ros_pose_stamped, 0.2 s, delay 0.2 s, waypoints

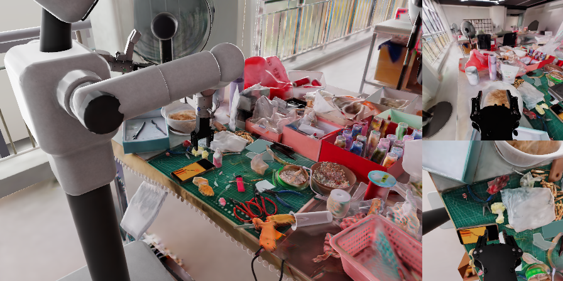R 421 1 73, 1 9 -100, 99 -13 0, 43. L 469 331 265, 93 -26 -26, -28 -96 -2, 70. Camera -171 -846 713, 51 69 -51, 80 -60 0
right_pose: {position: {x: 0.4210, y: 0.0013, z: 0.0726}, orientation: {x: -0.751, y: -0.659, z: -0.032, w: 0.029}}
right_gripper: {position: 0.0434}
left_pose: {position: {x: 0.4690, y: 0.3313, z: 0.2646}, orientation: {x: 0.785, y: -0.116, z: 0.604, w: 0.079}}
left_gripper: {position: 0.0702}

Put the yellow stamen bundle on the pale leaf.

right_pose: {position: {x: 0.4358, y: 0.0077, z: 0.0666}, orientation: {x: -0.750, y: -0.660, z: -0.032, w: 0.027}}
right_gripper: {position: 0.0443}
